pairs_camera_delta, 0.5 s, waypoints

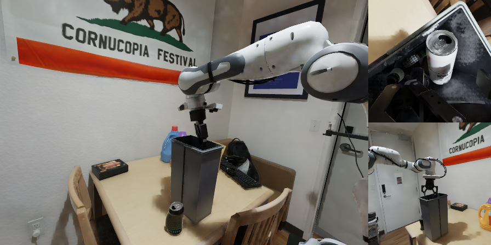R 88 102 722, 19 98 4, 11 2 -99, 71. Camera 569, 7 -98 -17

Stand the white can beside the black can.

position x=-9 y=+119 z=+6 rotation rx=-12.0 ry=+6.9 rz=+2.6 grip=+1
